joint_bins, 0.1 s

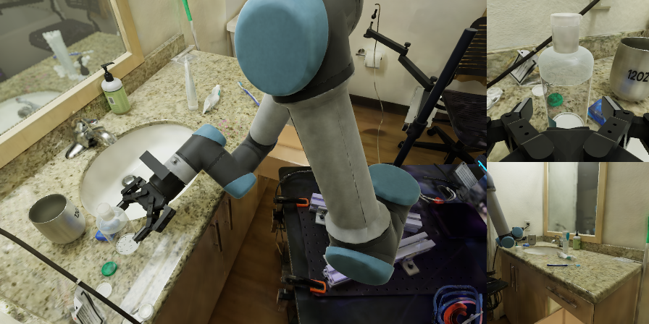R joints -214 -60 133 -191 -23 -60, -42 584 68, -66 67 -34, 71 71 0, 85. Camera -353 322 618, 67 -1 -74, -1 -100 0

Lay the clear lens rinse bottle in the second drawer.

129 129 127 126 128 130 255
